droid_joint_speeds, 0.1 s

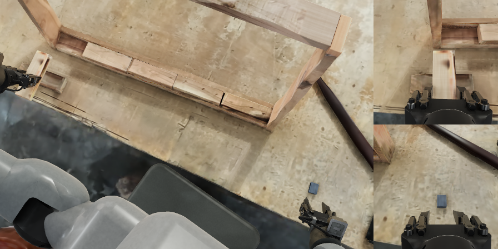R joints 27 10 -105 123 91 -11 29, 390 -268 65, 52 17 -84, 31 -95 0, 50. L joints 48 22 49 -94 -104 1 10, 218 658 83, 41 9 -91, 23 -97 1, 46. Camera 108 -7 1310, 20 14 -97, 57 -82 0

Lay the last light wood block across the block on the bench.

[0.00, 0.00, 0.01, 0.00, 0.00, -0.01, -0.01, 0.44, 0.00, 0.00, -0.02, -0.01, 0.02, 0.02, 0.01, 1.00]
